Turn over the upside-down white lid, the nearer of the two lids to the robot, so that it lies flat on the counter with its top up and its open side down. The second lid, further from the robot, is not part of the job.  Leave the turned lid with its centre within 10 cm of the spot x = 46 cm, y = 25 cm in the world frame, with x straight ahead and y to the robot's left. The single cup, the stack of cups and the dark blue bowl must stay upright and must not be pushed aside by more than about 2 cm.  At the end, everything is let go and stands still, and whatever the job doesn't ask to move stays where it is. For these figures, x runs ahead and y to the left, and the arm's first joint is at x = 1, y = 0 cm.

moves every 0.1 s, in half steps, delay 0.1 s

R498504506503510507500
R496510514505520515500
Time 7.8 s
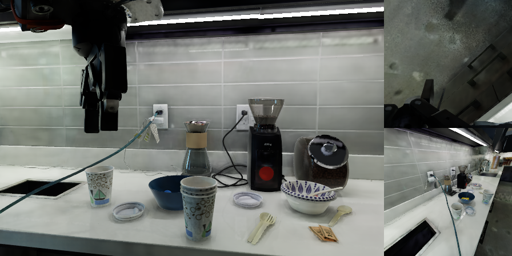C506 R469513332501599485442513580085e364433286

R491520530507532523500
R491526540510540530500
R491530551509544534500
R492534557508546536500
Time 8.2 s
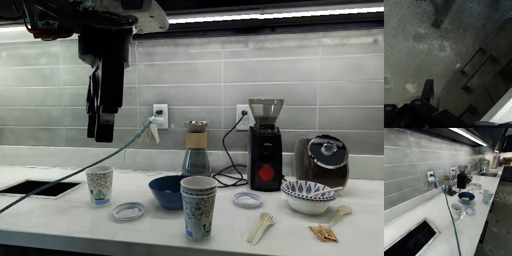C506 R467517336490599490452505588085e368431288

R492536561508548536500
R493536564508548536500
R492536566510548537495
R492536566510548537495
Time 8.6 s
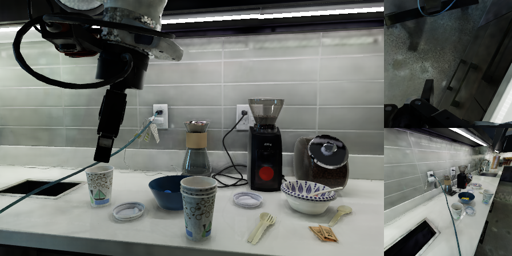C506 R464524345473596499473493596084e378428293

R492536566510548537489
R490538567508548536493
R492538568508548536487
R494540569508548536493
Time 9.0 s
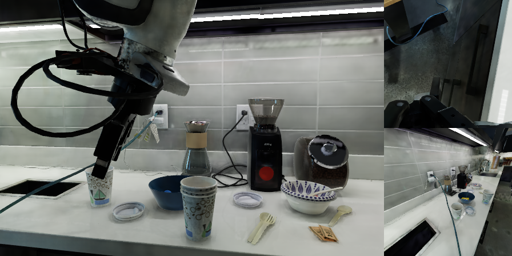C506 R461531355458590512497485599071e388427298

R497542572509548534487
R497542572509548534493
R497544572507548533485
R497546572507548533490
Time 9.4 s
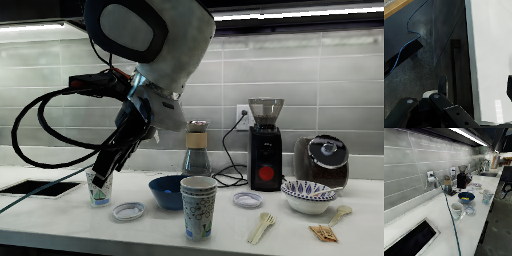C506 R459537366447580527522482596059e397427303

R496548571507548533485
R492550568507548533492
R490550567507548533486
R489550569507548533493
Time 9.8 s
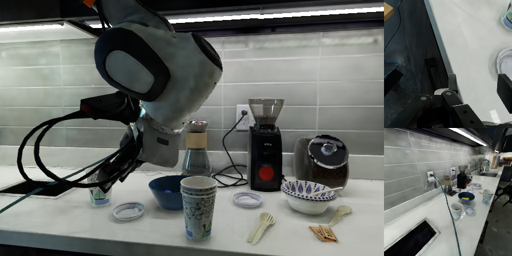C506 R457544376443569544545482587042e406428307

R488552571507546533491
R487552572507546533500
R487554570506544532500
R486550562504540531500
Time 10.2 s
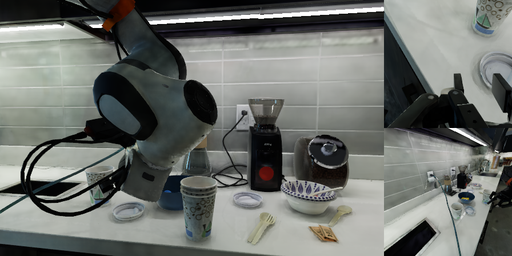C506 R455551387444557561566486574032e413430311

R488542552503532525500
R492536542502526520500
R494530536502522515500
R495524530501518513500
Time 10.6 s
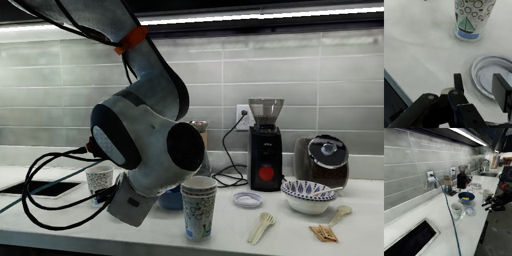C506 R454558394448548571578494562032e419433315

R494522525501516510500
R494520520500512507500
R495518518501512506500
R494516517501510506500
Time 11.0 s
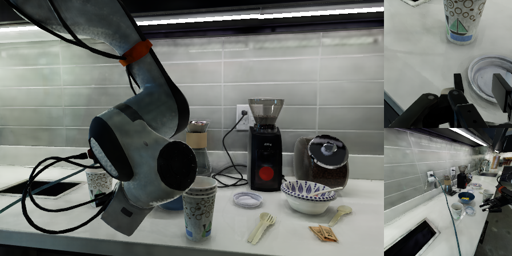C506 R453560397450544575583498556032e422434317

R494518517502510504500
R496516514501508503500
R496512510
R498508506
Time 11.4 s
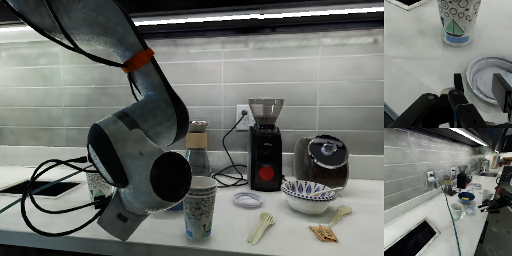C506 R452562399452542577585500553032e423435318

R498504506
R500502504
R500502504
R498502503
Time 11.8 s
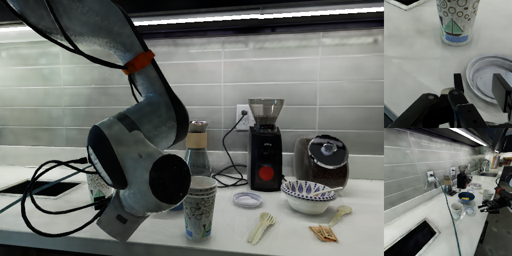C506 R452563399452542577585501552032e424436319

hold
hold
hold
hold
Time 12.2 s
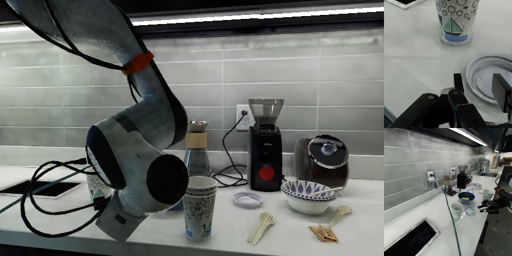C506 R452563400453542577585500552032e424436319

hold
R489516521
R479534541
R472542548
R466556557
R468560558
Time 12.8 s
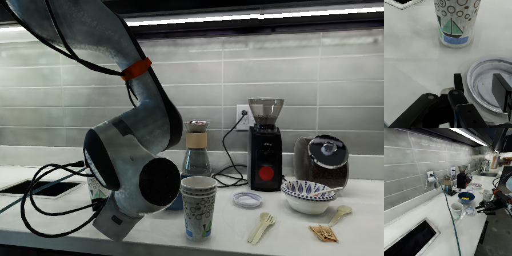C506 R449566405454542578586500551032e424437322

R483548546
R491542540
R499534535
R504524527
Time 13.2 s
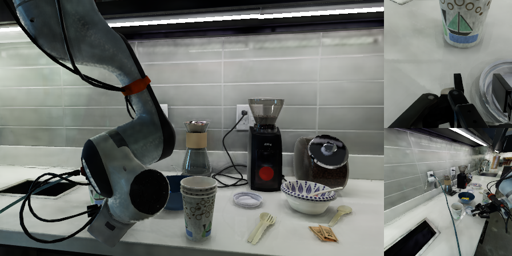C506 R444573410453543577586500552032e427439326

R506518520
R509512515
R510508511
R510506511
